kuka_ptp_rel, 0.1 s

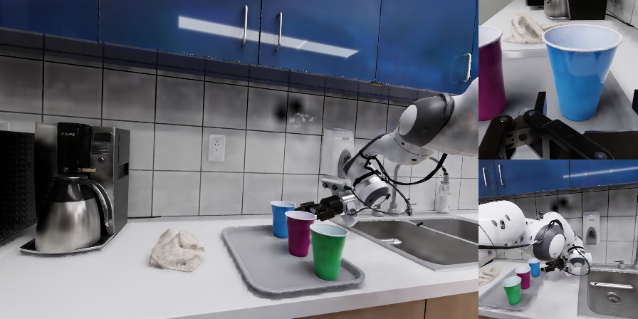R joints -29 68 10 -62 58 88 47, 697 -18 80, 5 97 -23, 100 -5 0, 87. Camera -61 439 311, 96 -28 -4, -27 -96 5

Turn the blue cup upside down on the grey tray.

PTP_REL {A1 0.17, A2 -0.06, A3 0.04, A4 -0.36, A5 0.09, A6 0.35, A7 -0.19}
GRIP(87.6)
